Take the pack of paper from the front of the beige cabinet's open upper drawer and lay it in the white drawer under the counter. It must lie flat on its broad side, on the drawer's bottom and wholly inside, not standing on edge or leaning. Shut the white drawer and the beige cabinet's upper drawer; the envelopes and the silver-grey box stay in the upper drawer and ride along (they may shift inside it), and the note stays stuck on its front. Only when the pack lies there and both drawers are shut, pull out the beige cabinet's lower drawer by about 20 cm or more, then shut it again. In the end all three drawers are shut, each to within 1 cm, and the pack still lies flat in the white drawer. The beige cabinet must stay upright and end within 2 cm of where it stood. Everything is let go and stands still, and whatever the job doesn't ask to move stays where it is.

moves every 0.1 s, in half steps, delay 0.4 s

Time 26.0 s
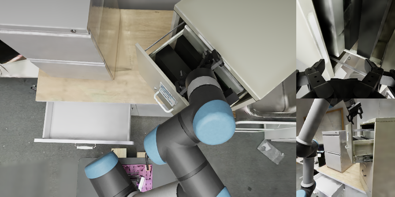C578 R535661309504573568430550449078

R510538504490500513500
R508540503490500513500
R506542501487500513500
R503546502487500513500
R503540502488498511500
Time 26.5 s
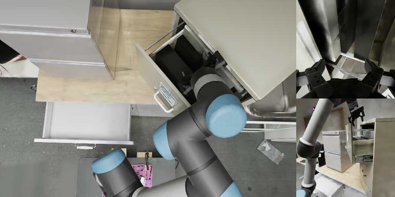C578 R536667310498577564427542447078

R502540501488498511500
R500542500488498511500
R497546501485498512500
R497538501486500510500
R497542501486500510500
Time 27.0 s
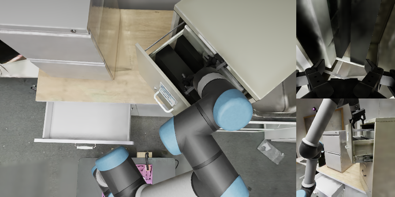C578 R537673310493580559424534444078

R499540502486500510500
R499542502488498509500
R499540502488498509500
R499538502488498509500
R499536502489500507500
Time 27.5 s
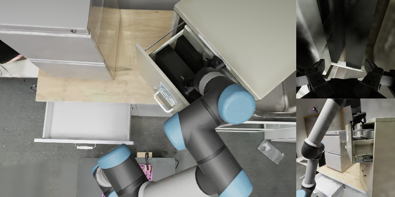C578 R537678309488583554423526442078

R498534503489500507500
R498532503490500505500
R498530503490500505500
R499528502491500506500
R499524502492500505500
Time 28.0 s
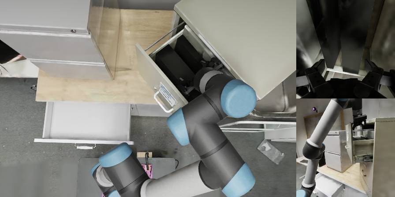C578 R536684309484586549422520440078

R499522502492500505500
R499520502493500503500
R499520502493500503500
R499518502495500504500
R499518502
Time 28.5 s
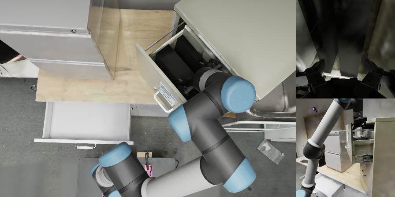C578 R536687309482587545422515439078

R497514501496502502500
R497512501
R497510501496502502500
R497510501
R497508501
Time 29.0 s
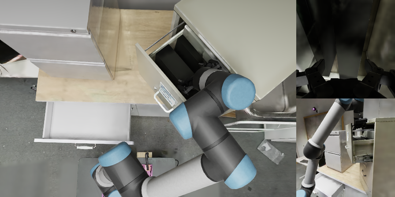C578 R536690309480588543422512439078

R497510501496500502500
R497508501
R497508501
R497508501497500501500
R499510502
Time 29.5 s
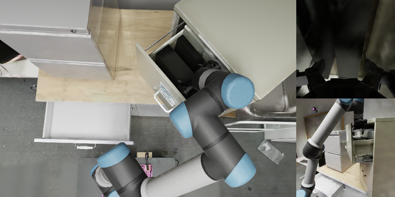C578 R536691309480589541421510439078

R497510501496500500500
R499506502
R499504502
hold
hold
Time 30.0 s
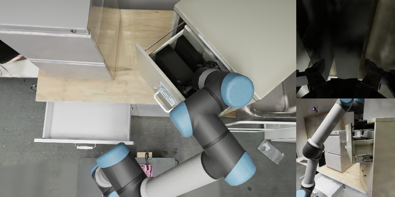C578 R535693309479589540421509439078

hold
hold
hold
hold
hold
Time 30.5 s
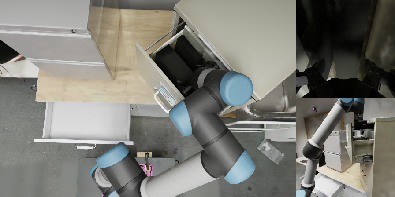C578 R535693309480590539421509439078

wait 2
R498510499499500502500
R498522499498500503500
R497530498497500505500
R497532498497500505500
R497532498
R497530498497500505500
R497524498
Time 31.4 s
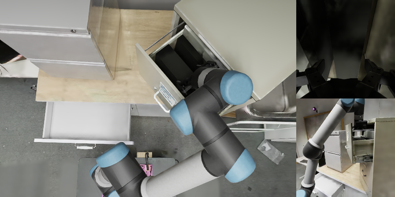C578 R535695310479590538421507439078

R497522498
R497520498
R497518498499500502500
R497518498
R497516498498500503500
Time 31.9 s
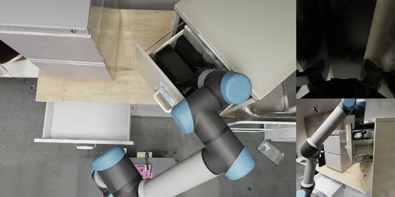C578 R535700309476590536421504439078

R498514499
R498512499
R498510499
R497510498
R497508498
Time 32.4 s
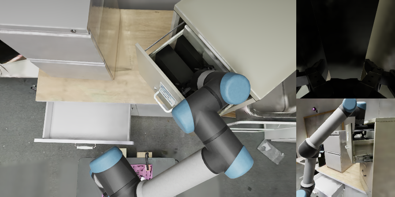C578 R535703309475590536421502439078

R497508498
R497508501499500502500
R497506501
R497506501
R498508499
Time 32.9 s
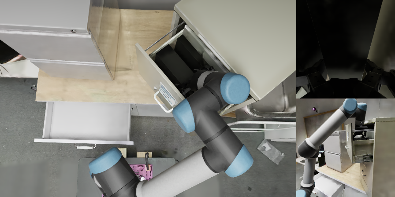C578 R535705309474590535421501439078

R498508499
R498508499
R498508499
R498506499
R498506499499500502500
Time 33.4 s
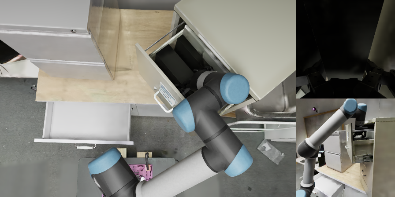C578 R534706309474590535421500439078

R498504499
hold
hold
hold
hold
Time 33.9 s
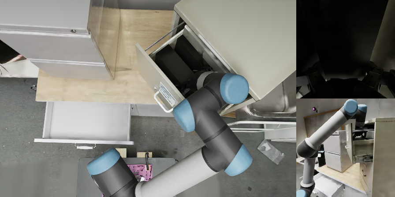C578 R534707309473590534421500439078

hold
R500500500500500500460
R500500500500500500460
R500500500500500500460
hold
R500500500500500500460
